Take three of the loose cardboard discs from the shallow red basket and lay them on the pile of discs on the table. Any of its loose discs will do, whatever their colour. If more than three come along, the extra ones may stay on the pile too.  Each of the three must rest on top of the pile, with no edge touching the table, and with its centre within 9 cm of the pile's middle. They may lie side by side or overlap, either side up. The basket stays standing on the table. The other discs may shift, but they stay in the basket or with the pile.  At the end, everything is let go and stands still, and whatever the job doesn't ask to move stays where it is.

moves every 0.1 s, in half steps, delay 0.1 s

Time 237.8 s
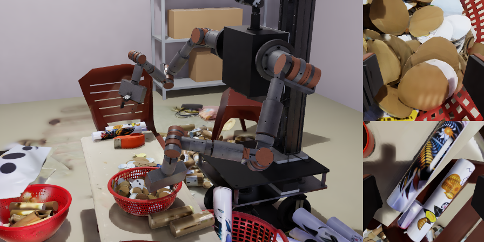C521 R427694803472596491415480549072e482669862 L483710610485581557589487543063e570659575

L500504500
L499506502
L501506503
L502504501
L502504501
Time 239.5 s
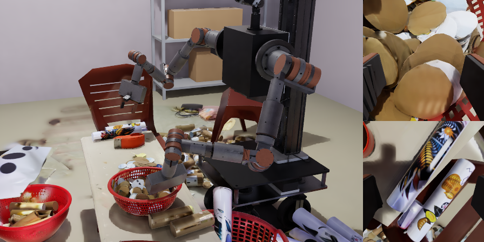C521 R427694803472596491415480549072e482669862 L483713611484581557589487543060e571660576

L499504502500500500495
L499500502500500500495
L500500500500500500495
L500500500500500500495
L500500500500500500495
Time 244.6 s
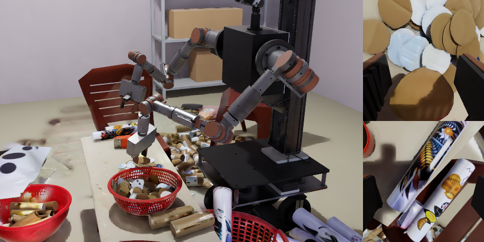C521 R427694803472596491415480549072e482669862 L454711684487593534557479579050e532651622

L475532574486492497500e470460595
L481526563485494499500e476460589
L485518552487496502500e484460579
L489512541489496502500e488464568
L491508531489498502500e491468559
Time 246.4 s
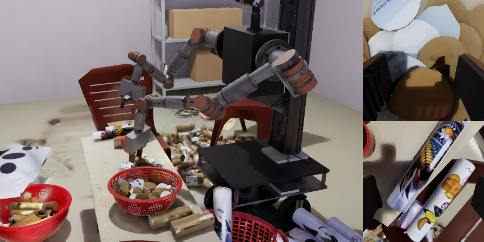C521 R427694803472596491415480549072e482669862 L447721704485598516550494586050e524637653

L502506501
L500504500500500500514
L500500500500500500512
hold
hold
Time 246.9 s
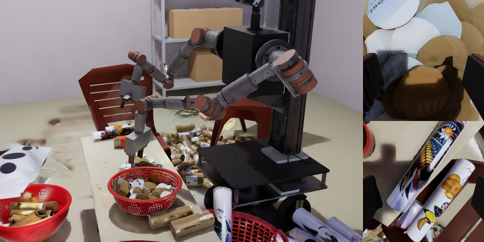C521 R427694803472596491415480549072e482669862 L447722704485598516550494587063e524637653

hold
hold
L501490498
L499480496
L499488496
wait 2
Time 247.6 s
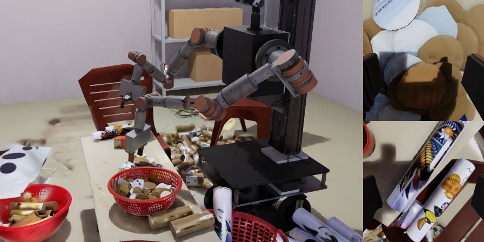C521 R427694803472596491415480549072e482669862 L447720703485598516551494586063e524637651

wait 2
L499498497e501500498
L502494490500496500500e500506487
L504486478501494498500e501512473
L504480465501492496500e502518458
L506474455503486497500e505522446
L512468443503484499500e508528431
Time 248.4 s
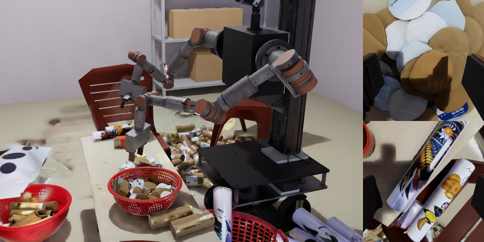C521 R427694803472596491415480549072e482669862 L448716698486598516545492589063e525640645

L517462430501484498500e513530424
L522458421501484498500e516528421
L527452414500482500500e520526416
L536450407497482501500e524524415
L540448406497484501500e528520417
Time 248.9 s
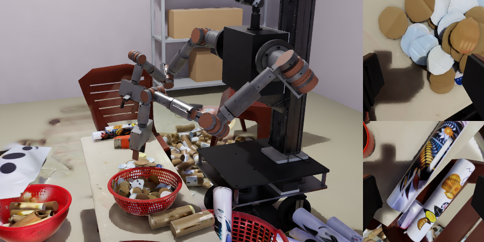C521 R427694803472596491415480549072e482669862 L455704678485598514530492595063e528647625

L542450407497484503500e529516421
L545450410494484504500e529512425
L547454417494486504500e528508434
L544460427494488504500e527506442
L537468439495490502500e523504455
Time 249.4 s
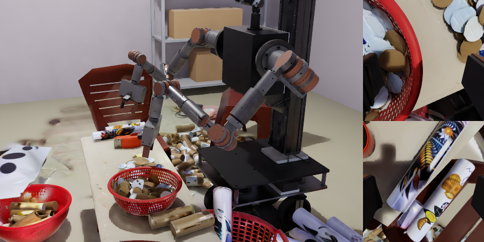C521 R427694803472596491415480549072e482669862 L467691656480598507517497599063e535650606

L528476457497494503500e517502466
L515486476e511500481
L506496489e505500493
hold
hold
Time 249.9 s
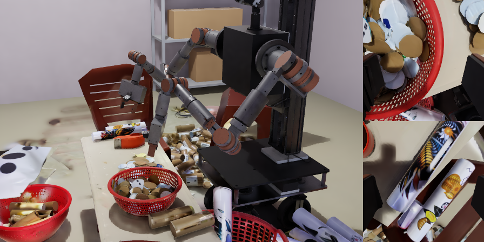C521 R427694803472596491415480549072e482669862 L472687648478598504513499599063e540652599

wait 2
L497538480500494500500e520520492
L497622431499482502500e565558475
L511684389495478502500e604580461
L526656399494484500500e591562467
L522572451496492499500e544526484
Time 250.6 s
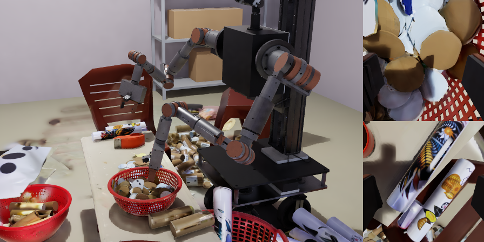C521 R427694803472596491415480549072e482669862 L472712633476597500501500600063e551661595

L506514489
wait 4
L501502498
L501506498
L501506498
L501504498
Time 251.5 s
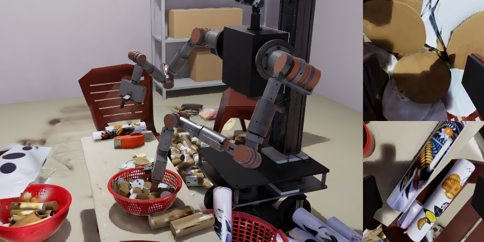C521 R427694803472596491415480549072e482669862 L473717629476597499499501600063e556664593

L501504498
L501504498
L501506498
L499506497
L499504497
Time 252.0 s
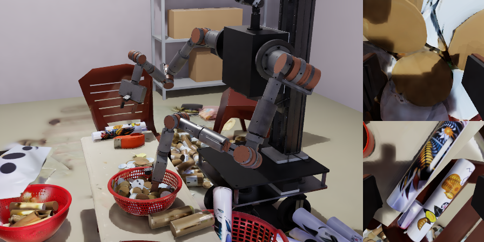C521 R427694803472596491415480549072e482669862 L473719629476597499499501600063e557665593

L501504498
L501506498
L501506498
hold
hold
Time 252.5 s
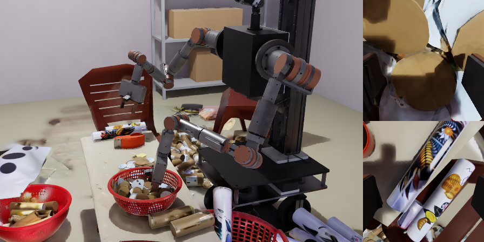C521 R427694803472596491415480549072e482669862 L473720628476597499499501600063e557665593

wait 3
L500502500
L499504502
L499504502
L501504503
L501504503
L499504502
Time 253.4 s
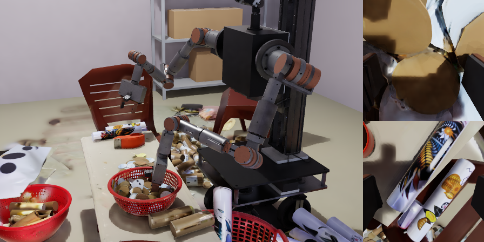C521 R427694803472596491415480549072e482669862 L473721628476597498499501600063e558665593

L499504504
L499504504
hold
hold
hold
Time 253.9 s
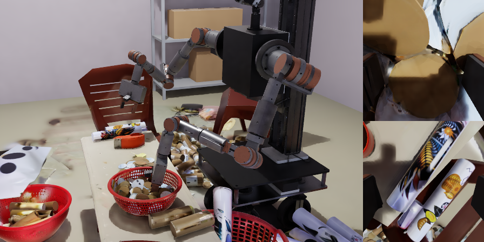C521 R427694803472596491415480549072e482669862 L473721628476597498499501600063e557665593

hold
L500502500
L500504500
L500502500500500500495
L500500500500500500495
L500500500500500500495
L500502500500500500495
L500502500500500500495
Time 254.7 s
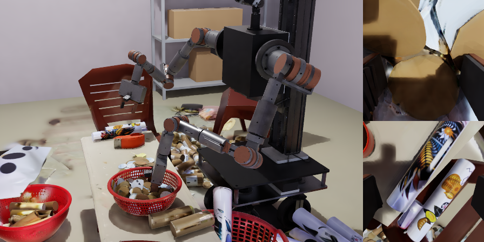C521 R427694803472596491415480549072e482669862 L473721629475597499500501600057e557665593

L500500500501500498495
L501500498500500500495
L500500500500500500495
L502500501500500500495
L500500500500500500495
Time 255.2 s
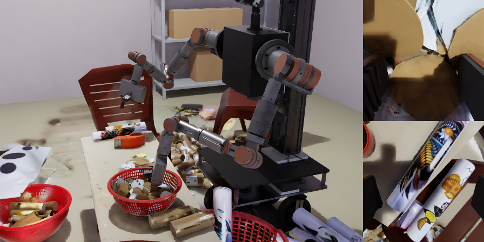C521 R427694803472596491415480549072e482669862 L473721629476597499500501600054e557665593

L501488498500500500508
L501476498
L501472498
L501470498
L501472498
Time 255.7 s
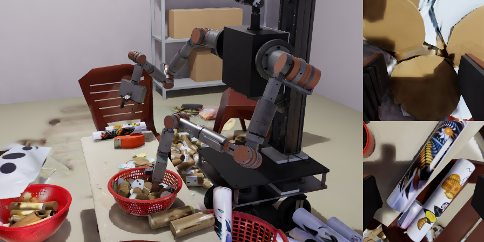C521 R427694803472596491415480549072e482669862 L474718629477597499500502600054e557664593

L501484498
L498496499
hold
hold
L487466536498502506500e481498523
L461386613497502520500e441494574
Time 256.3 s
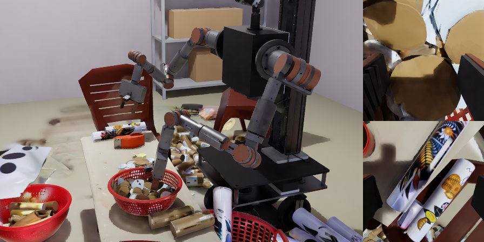C521 R427694803472596491415480549072e482669862 L474714629476597498500502600054e555663594

L447322668498502533500e414482613
L463344638499502532500e429478596
L486426563501502515500e469488544
L497484514
hold
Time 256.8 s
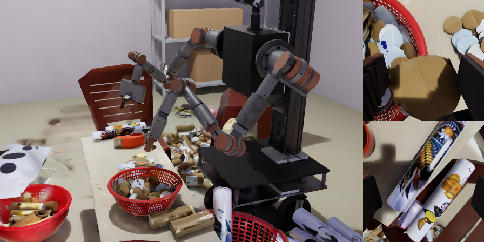C521 R427694803472596491415480549072e482669862 L466685655458591497500503600054e542661611

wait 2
L494510506500498500500e502504507
L478534524501494504500e508518526
L465562549502490511500e518534551
L460586570501490515500e528544570
L462598586498494516500e533546584
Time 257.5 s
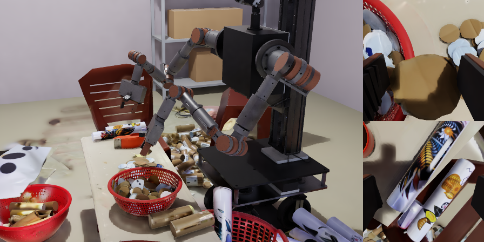C521 R427694803472596491415480549072e482669862 L459694662452588495494503600054e545665618

L472598600496500518500e539544591
L484588607495506519500e542538590
L494572604496508518500e540530578
L502554588495510513500e531520562
L505530557497508508500e520510539
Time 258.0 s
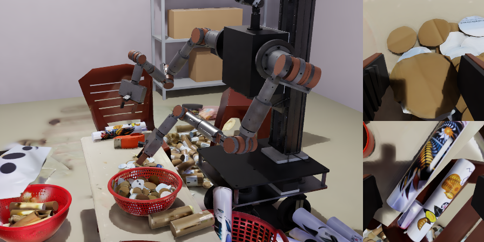C521 R427694803472596491415480549072e482669862 L453716687437578493496505600054e553675639

L504512523e509504516
L502502505
hold
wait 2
L500506500
L500510500
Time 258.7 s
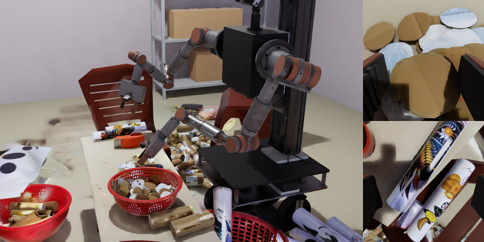C521 R427694803472596491415480549072e482669862 L454719693435576494499506600054e556676643

L500510500
L500510500
L502508501
L503506499
L501504498500500500514
